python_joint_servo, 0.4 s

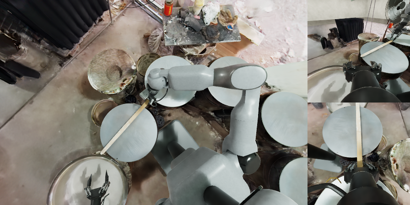R joints -124 -62 81 88 59 -21 -55, 484 -26 830, -7 32 -94, 98 22 0, 26. L joints 137 -50 -110 -123 -56 32 47, 299 449 905, 75 -30 -59, -37 -93 0, 88. Camera 351 14 1675, 12 -10 -99, -59 -81 0
right.servo_j([-2.163, -1.090, 1.405, 1.533, 1.029, -0.358, -0.951])
right.gripper.move(0.026)
left.servo_j([2.386, -0.873, -1.927, -2.138, -0.970, 0.566, 0.828])
left.gripper.move(0.088)

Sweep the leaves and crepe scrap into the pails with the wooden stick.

right.servo_j([-2.189, -1.083, 1.397, 1.559, 1.019, -0.347, -0.915])
right.gripper.move(0.000)
